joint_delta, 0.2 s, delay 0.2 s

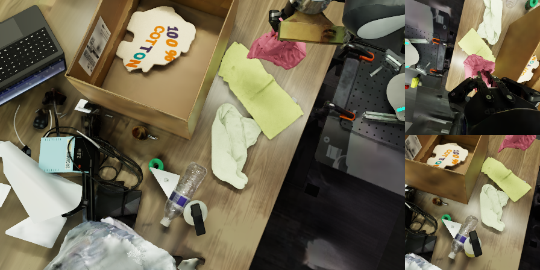R joints 27 -16 -12 -141 -5 126 88, 433 110 331, 0 1 -100, 95 32 0, 22. Camera 467 595 1153, 7 -18 -98, -91 -41 1

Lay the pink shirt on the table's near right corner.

R439612465453552658354478
